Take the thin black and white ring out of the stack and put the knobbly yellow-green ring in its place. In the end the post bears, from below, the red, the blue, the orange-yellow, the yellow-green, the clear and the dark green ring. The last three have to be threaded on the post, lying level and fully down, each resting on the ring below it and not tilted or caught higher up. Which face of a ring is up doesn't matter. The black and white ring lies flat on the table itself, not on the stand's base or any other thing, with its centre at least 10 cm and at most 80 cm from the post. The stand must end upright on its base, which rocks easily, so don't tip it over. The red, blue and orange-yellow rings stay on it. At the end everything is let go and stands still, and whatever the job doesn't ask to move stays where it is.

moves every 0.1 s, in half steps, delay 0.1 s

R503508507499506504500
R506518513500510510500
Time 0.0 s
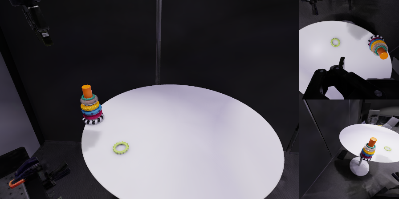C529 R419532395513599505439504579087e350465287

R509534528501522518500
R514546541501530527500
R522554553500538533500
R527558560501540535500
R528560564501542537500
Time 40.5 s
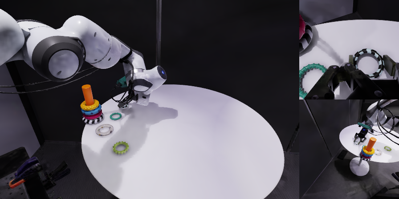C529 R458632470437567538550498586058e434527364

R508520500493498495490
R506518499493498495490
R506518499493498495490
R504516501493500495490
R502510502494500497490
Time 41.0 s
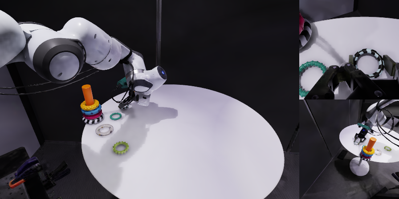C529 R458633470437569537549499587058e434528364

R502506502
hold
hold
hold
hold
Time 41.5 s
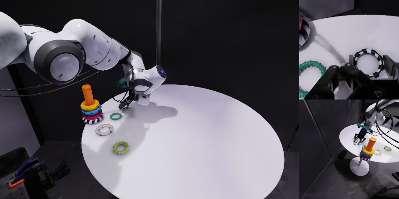C529 R458634471438570535549500587058e433529365

hold
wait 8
R501502496500500500514
R500502498500500500514
R500502498500500500514
R500500500500500500508
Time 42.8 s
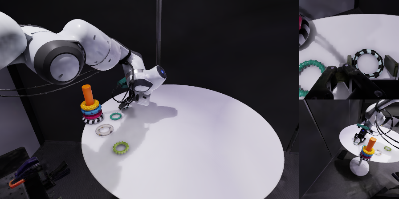C529 R459635470438570535550500587068e433529365

R499494504
R497492504
R497492504
R497492504
R497492504
R497492504
R497494504
R500474502500500500515
R500454500500500500515
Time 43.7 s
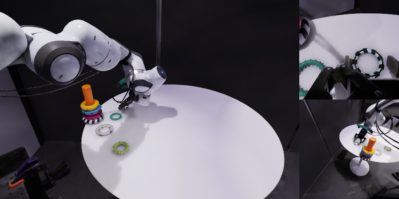C529 R459635470438570535550500587073e434529365

R503434472500500500512
R505422442
R505440409
R505460387
R501478378
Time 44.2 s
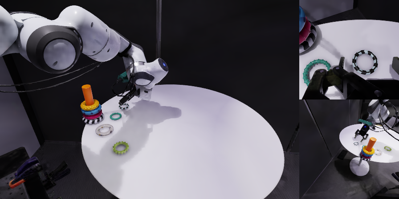C529 R462624465439571536550499587086e434519361

R497490377
R496494381
R497492387
R501492390
R504490393
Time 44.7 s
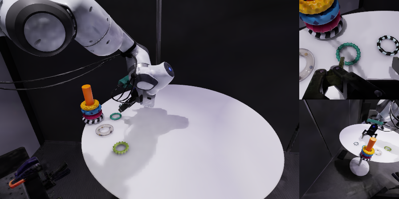C529 R464624444437570533548501588086e437507352

R506490395
R506490395
R507490398504504499500
R507490400505504497500
R507488400505504497500
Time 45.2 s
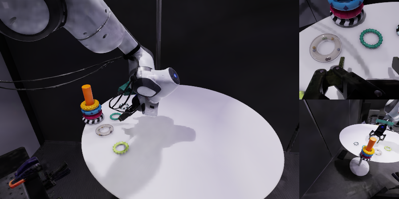C529 R467624425437570533548502588086e437499345

R507488400502504498500
R507488401502504498500
R507488401
R507488400
R505486399
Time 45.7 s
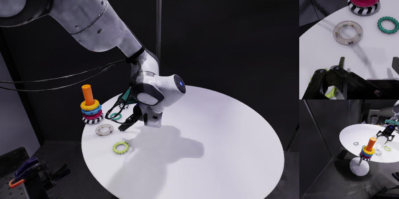C529 R470623409438571534549501587086e437494339

R504486403
R501484411
R500484423
R498486436
R497486451
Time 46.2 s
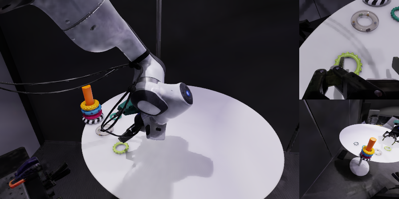C529 R473623394439571535550501587086e437490333

R496488458
R495488464
R496488469
R495488471
R497486471
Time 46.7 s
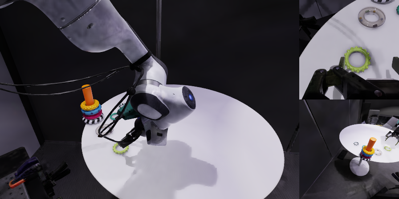C529 R473623387439571535550501587086e437489331

R497486471
R497488473
R496488479
R495488485
R494488489
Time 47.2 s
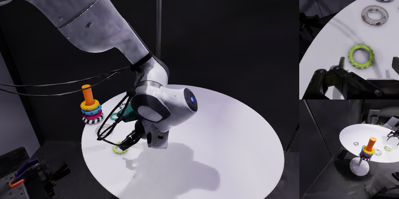C529 R474623384439571535550501587086e437488330

R494488491
R496490491
R497492495
R498496498
hold
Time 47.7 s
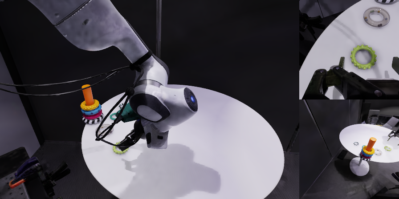C529 R473621383438571535549500587086e436487329

hold
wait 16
R488516508
R473530513
R462542519
R459550523
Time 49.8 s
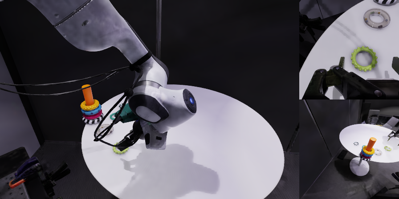C529 R471622384437569536550500587086e436487329

R463548523
R474536517
R486532512
R495530507
R499526506
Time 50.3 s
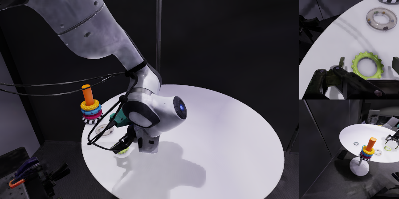C529 R465629387437569535549501587086e437490332

R503526507
R505526507
R508526510501500494500
R510524510501500494500
R506520509
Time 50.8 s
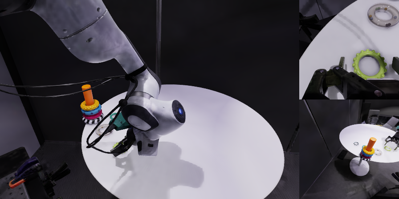C529 R465632386437569536550500587086e438491332

R502518509
R502514509
R503512507
R503510507
R505510507
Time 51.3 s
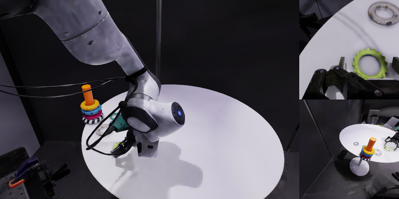C529 R465633387437569536550500587086e439492332

R505510507
R503510507
R503508507
R501506504
hold
hold
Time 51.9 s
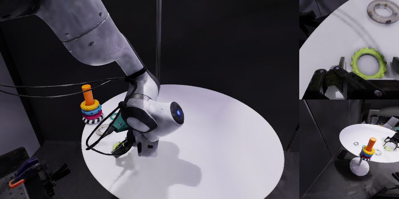C529 R466634387439570536550499587086e439492333

hold
hold
R500498500500500502460
R500498500500500502460
R500498500500500502460
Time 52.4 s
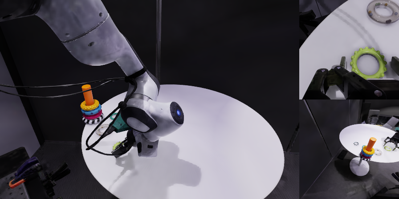C529 R466634387439571536550499587078e439492333

R500498500500500502460
R500498500500500502460
R498500500500500502460
R498498500500500502460
hold
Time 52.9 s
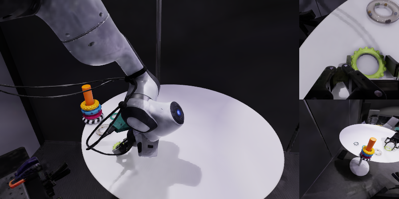C529 R466634388439571536550499587065e439492333

hold
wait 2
R498476500
R498452500
R484416521
R468386539
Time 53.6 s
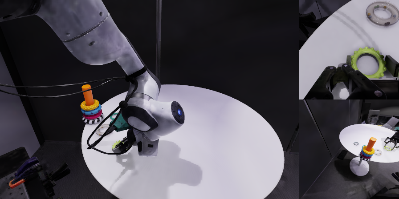C529 R465632388438569536549499587065e438491333

R447370563
R427366576
R414372579
R410378577
R413382573496502497490
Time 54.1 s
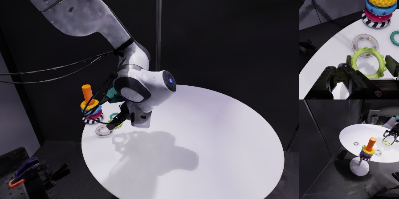C529 R458612404437569536548499587065e428481334

R416382569496504497490
R418384568496504497490
R420384568496504497490
R416390569
R413394571
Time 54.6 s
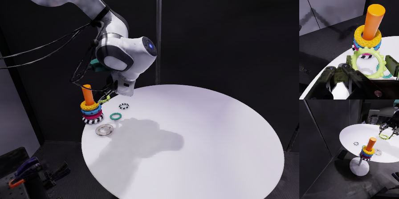C529 R444591421437569536548499588065e415472334

R415428561
R424458549
R439484533
R455500524496506497490
R469506514497506495490
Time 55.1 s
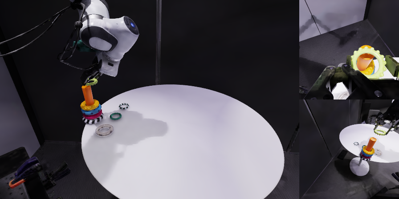C529 R429580435436569534547500588065e407468334

R477510514499506494490
R483512513499506494490
R486512512499506494490
R488514510499506496490
R490514510499506496490
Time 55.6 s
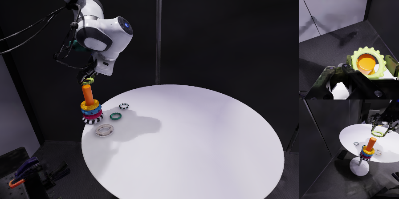C529 R424580438436569534547500588065e406468336

R492516511499506496490
R491516513499506496490
R494514509499506496490
R497510507499506494490
R501508504499506494490
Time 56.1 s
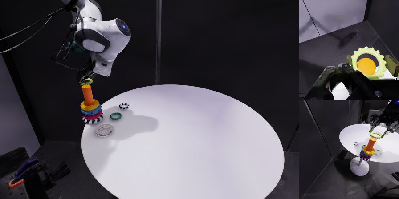C529 R422582440436569534547500588065e406469336

R502506502499506494490
R502506500499506496490
R502506500499506496490
R500506498499504496490
R499502496
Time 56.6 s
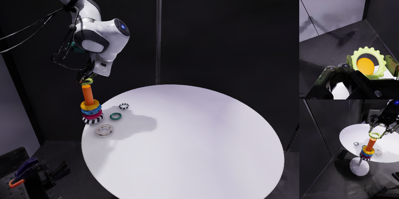C529 R422582441437569535549500587065e406469337

R499500494
R501496494
R501494494
R501494496
R501494496
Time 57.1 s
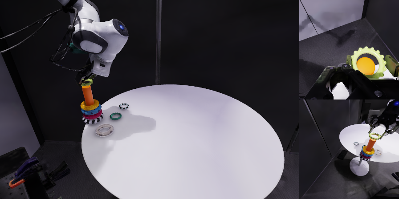C529 R422583441438570536550499587065e405469336

R501498496
R500500498
hold
hold
hold
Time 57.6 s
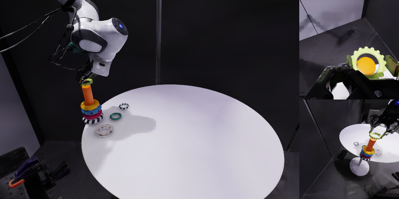C529 R422583440439571536550499587065e405468336

hold
R501510504
R501520506
R503528507
R502534509
R504538511
R504540511
R506554513
R506566513
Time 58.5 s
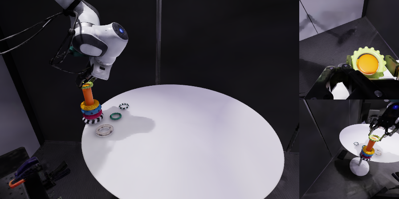C529 R422587440439571535551501586065e407470338

R504578513
R504580513
R504576513
R503554515
R503546515
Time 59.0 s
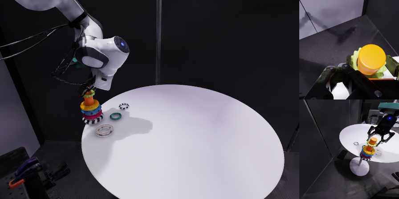C529 R422598439439571535551501586065e411473341

R505538517
R505538517504496499490
R505534517
R503534515
R501534515
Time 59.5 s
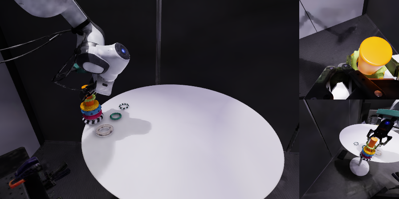C529 R422603439439571535551501586065e413476343

R502534513
R502530513
R500526512
R500522510
R500518510
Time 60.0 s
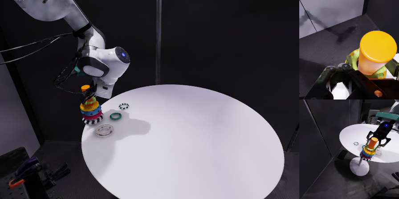C529 R422606439439570535551501586065e415477344

R500516510
R500516510
R500516510
R500514510
R502510509
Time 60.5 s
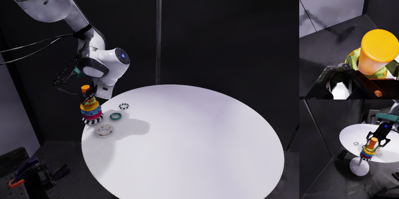C529 R422608440439570536550500587065e415478345

R503506507
R506502503
R504498501
R504496501
hold
